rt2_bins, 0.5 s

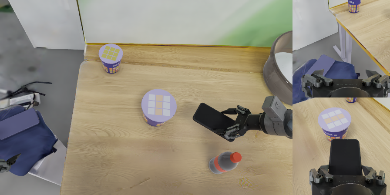R 413 -345 154, 31 45 -84, 82 -57 0, 81. L 360 369 114, 59 -34 -74, -54 -84 -5, 103. Camera 154 7 907, 43 -12 -90, -6 -99 10

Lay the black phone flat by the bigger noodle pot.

0 106 226 129 129 126 194 85 173 163 104 148 162 78 10
